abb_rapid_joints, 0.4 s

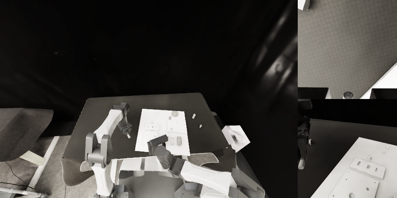R joints 56 73 32 18 32 15, 266 0 120, 88 35 -33, 36 -93 -4, 55. L joints -9 113 96 -68 -4 -40, 355 179 86, 9 6 -99, 53 -85 0, 12. Camera -58 20 865, 70 0 -72, -2 -100 -2
T_ROB_R: MoveAbsJ [56.2,72.5,32.2,17.5,32.2,14.8], vmax, fine, tool0;
T_ROB_R: g_MoveTo 55.1;
T_ROB_L: MoveAbsJ [-8.8,113.0,95.9,-68.2,-4.1,-40.4], vmax, fine, tool0;
T_ROB_L: g_MoveTo 11.9;

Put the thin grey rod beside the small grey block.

T_ROB_R: MoveAbsJ [53.2,61.8,26.0,5.4,41.9,21.4], vmax, fine, tool0;
T_ROB_R: g_MoveTo 54.9;
T_ROB_L: MoveAbsJ [0.1,114.6,102.0,-72.8,-2.5,-25.0], vmax, fine, tool0;
T_ROB_L: g_MoveTo 0.0;
